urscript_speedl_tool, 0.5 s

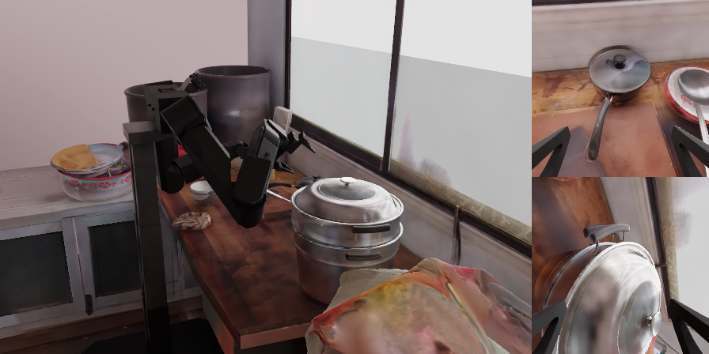R 121 523 1592, 73 65 21, 67 -74 -6, 99. L 20 707 2121, 84 48 26, 28 2 -96, 99. Camera 923, 0 34 94, 100 0 0

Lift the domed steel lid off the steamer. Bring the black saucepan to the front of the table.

speedl(in_tool([-0.067, 0.081, 0.003, 0.45, -0.07, 0.33]), a=5) # right
rq_move(3) # right
speedl(in_tool([-0.013, -0.027, 0.071, -0.13, -0.22, 0.09]), a=5) # left
rq_move(2) # left
